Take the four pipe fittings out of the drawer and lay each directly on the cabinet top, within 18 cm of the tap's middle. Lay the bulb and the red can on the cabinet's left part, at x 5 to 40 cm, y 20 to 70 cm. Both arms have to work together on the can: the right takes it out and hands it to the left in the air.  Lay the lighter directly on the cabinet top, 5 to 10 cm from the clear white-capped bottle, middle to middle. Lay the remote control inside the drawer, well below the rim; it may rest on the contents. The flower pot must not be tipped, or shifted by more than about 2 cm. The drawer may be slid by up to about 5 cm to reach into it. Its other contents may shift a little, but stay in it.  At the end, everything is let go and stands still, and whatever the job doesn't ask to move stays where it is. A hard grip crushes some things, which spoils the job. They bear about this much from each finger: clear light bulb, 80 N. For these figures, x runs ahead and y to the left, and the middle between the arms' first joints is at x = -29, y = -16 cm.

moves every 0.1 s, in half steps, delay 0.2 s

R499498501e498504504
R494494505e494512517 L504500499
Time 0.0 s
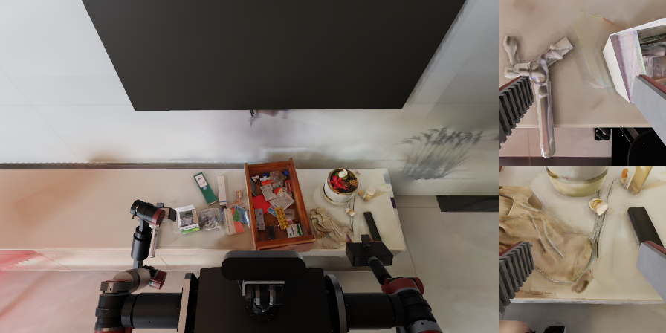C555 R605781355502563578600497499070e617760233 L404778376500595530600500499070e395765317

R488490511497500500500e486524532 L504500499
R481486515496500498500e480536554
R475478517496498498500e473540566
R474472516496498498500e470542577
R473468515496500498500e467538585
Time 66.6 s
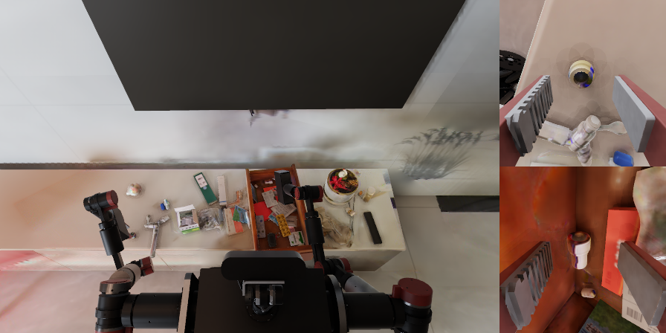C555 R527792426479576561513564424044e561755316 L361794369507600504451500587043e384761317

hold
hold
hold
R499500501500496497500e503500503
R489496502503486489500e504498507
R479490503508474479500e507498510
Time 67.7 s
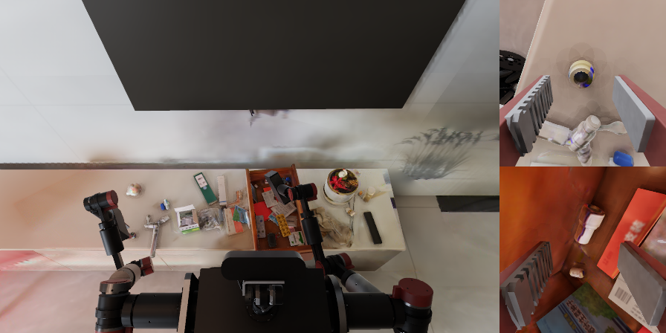C555 R519789425479576562553562442044e563755318 L361794369507600504451500587043e384761317

R488510505513446444500e519488529
R498514507512450445500e520488528
R508518509510456449500e520488528
R514518509509460454500e519488523
R517514509504468461500e513490520
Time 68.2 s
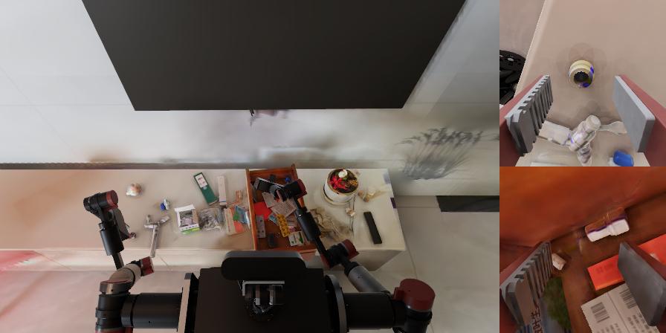C555 R515791426487576563595528487044e567752325 L361794369507600504451500587043e384761317

R517512509503478470500e509490516
R511506506503488483500e507494510
R506502503502496493500e504498504
hold
hold
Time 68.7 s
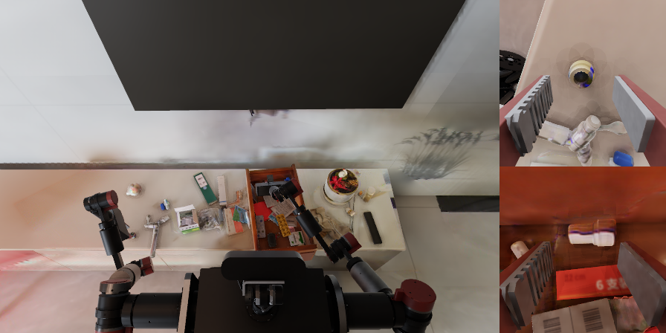C555 R518794428494577564600501508044e570751329 L361794369507600504451500587043e384761317

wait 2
R505508509500498500506
R508514517497498500506
R508510514
R501510516
R499516520
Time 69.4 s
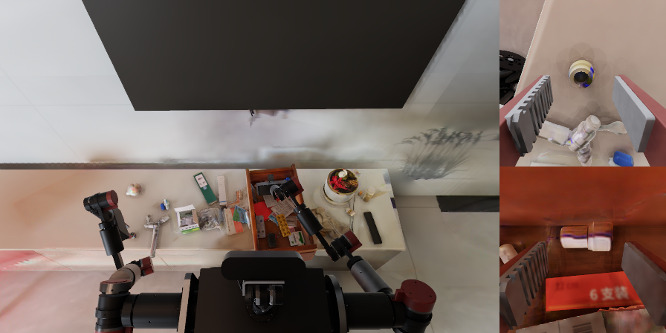C555 R520796430494577563600500510050e571750330 L361794369507600504451500587043e384761317

R499510514
R497510511
R498516513e486494497
R500510508e489498497
hold
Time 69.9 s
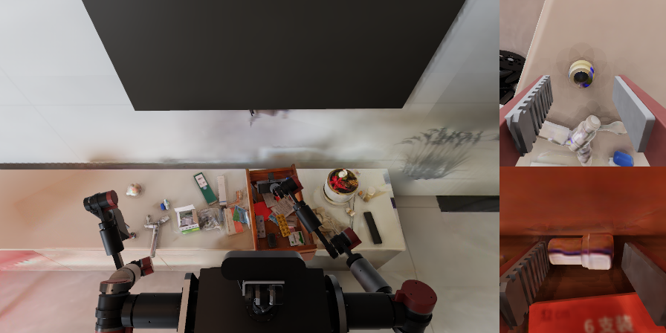C555 R520800434494577563600500510050e570747332 L361794369507600504451500587043e384761317

R500500500500500500490
R500498500500500500490
R500500500500500500481
R500500500500500500483
R500500500500500500487
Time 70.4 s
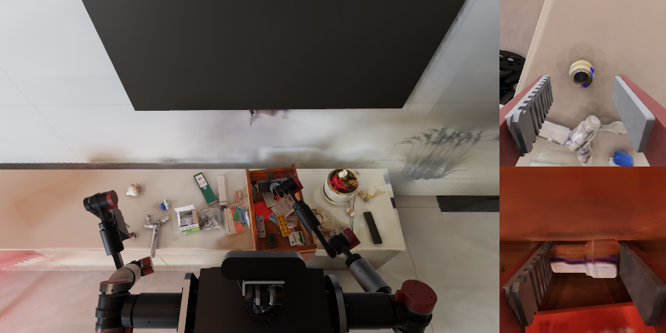C555 R520800435494577563600500509041e569747332 L361794369507600504451500587043e384761317

R499500501500500500490
R500500500500500500490
R502490493
R502480487
R500484489
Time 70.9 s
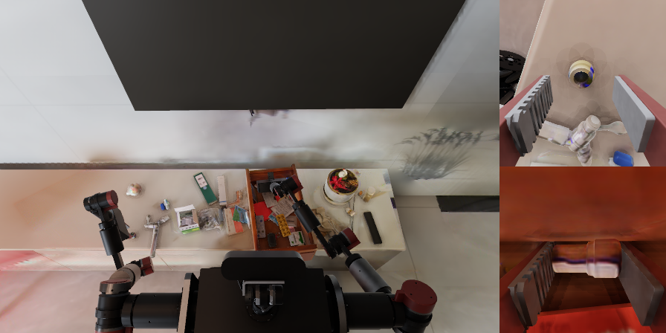C555 R519799435493577563600501509039e569747332 L361794369507600504451500587043e384761317

R502484490
R502480487
R501476486
R503476486
R503476486e493510487
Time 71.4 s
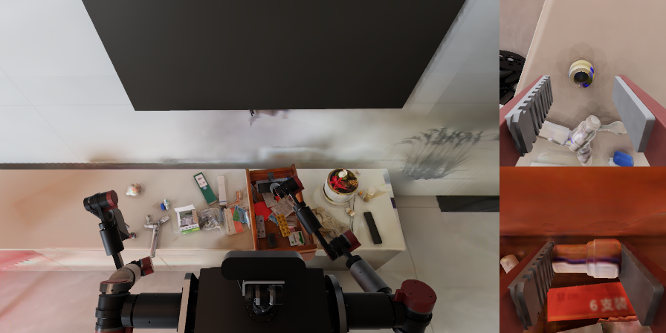C555 R519794431493577563600501510039e569749330 L361794369507600504451500587043e384761317

R503482489e492508486
R500494494
hold
hold
hold
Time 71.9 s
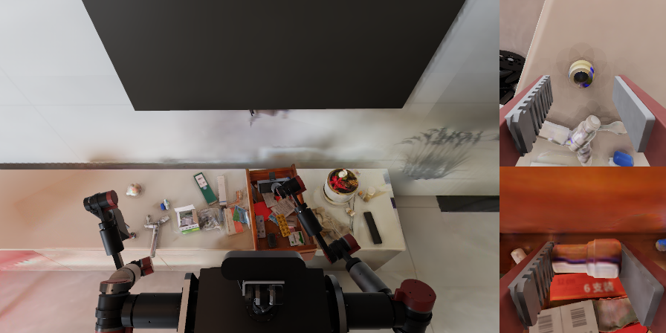C555 R520790429494577563600500510039e569750328 L361794369507600504451500587043e384761317

R489482491500500506490e494500497
R464436470497502517490e482496495
R441386445493502528490e466486493
R438356424489502535490e456482491
R452356413487500536490e455480490
R470380421489498532490e462484489
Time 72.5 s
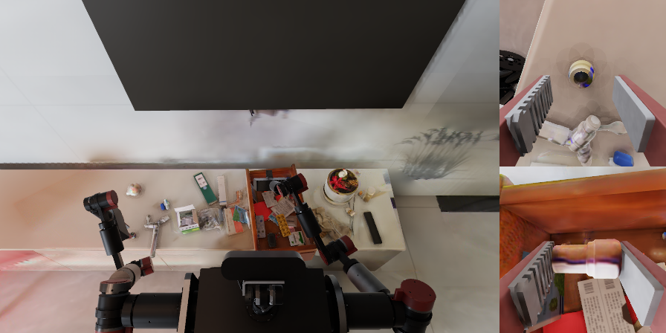C555 R512773420483578560599515508039e565749327 L361794369507600504451500587043e384761317

R486428447492500521490e476490492
R497474479497500508490e492496497
R499496496
hold
hold
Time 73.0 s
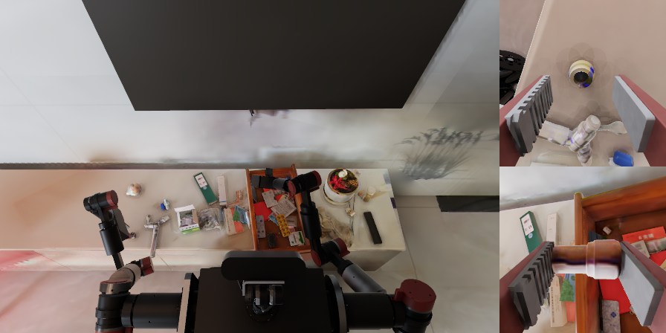C555 R507752407468577555594534506039e558746325 L361794369507600504451500587043e385760318

hold
L547478519506506489500e521496519
L647420552520524468500e566482559
L708370563531538454500e600466584
L665384540527534464500e585464568
L572446515513516485500e539482530
L515488502
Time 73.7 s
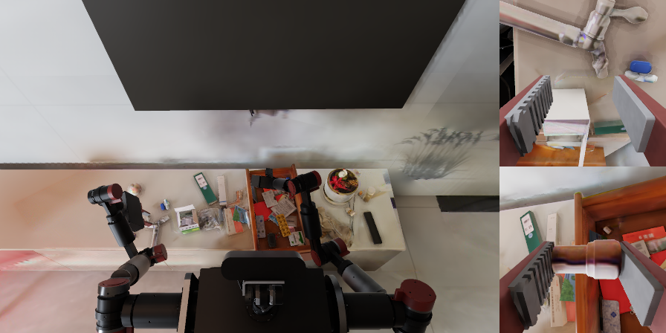C555 R507752407468577555594534506039e558746325 L391776377531594515468496595043e396757328

hold
hold
hold
L512502510501504499500e504498502
L552504536509518489500e521496508
L608504566516534477500e542492513
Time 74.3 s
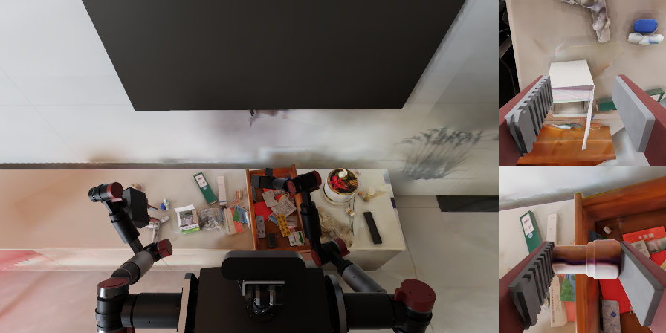C555 R507752407468577555594534506039e558746325 L396772379535592517471494596043e402755331

L659496587524544464500e557486518
L702482591530550456500e570482520
L735466582533550450500e579476517
L751446567533546445500e583472516
L746430547530540445500e580468513
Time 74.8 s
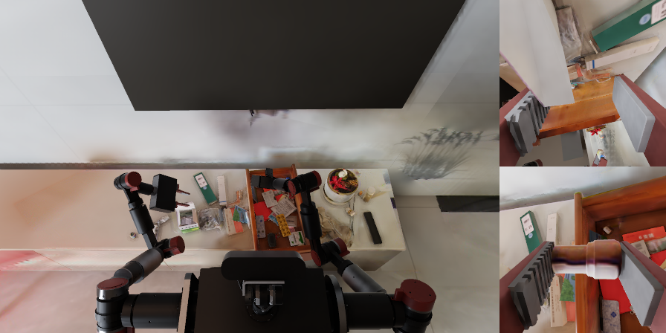C555 R507752407468577555594534506039e558746325 L435771398566574516503477597043e414752334

L727422527526532449500e573468508
L692426510521524456500e562470505
L643440501515516467500e548476502
L584462499506508480500e528484501
L533484500502502493500e510494502
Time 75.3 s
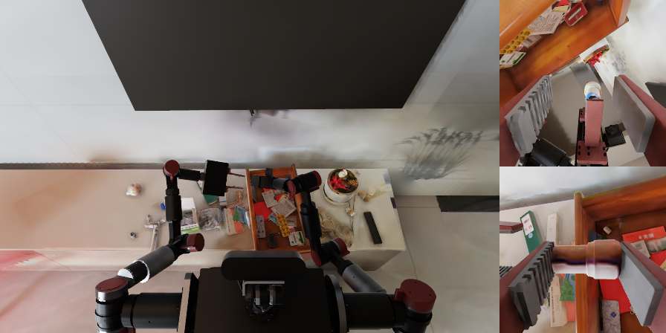C555 R507752407468577555594534506039e558746325 L492754407594534504514449585043e432745337

L506496500
hold
hold
hold
L511502498
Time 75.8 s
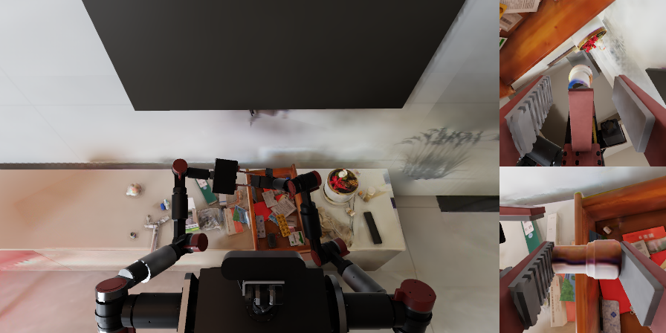C555 R507752407468577555594534506039e558746325 L499750407596528503513446583043e436743337

L521504497
L528504495
L526504495
L526506498
L527508500
L527506500
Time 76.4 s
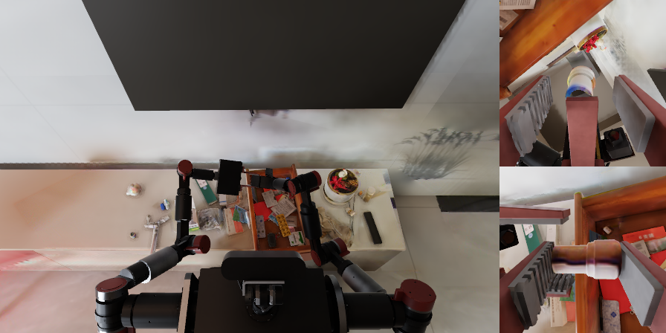C555 R507752407468577555594534506039e558746325 L505751406596528503513446583043e438743336

L527506500
L524506499
L513504499
Le491504503
L500500500500500500493e489504502
